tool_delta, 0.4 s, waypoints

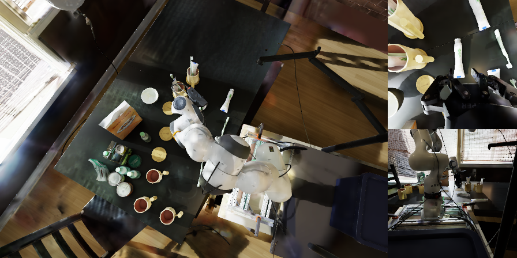R -1 1232 420, 19 96 20, 68 1 -73, 61. Camera 1337, 0 97 24, 100 0 0

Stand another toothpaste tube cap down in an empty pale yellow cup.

R510502520501508493499
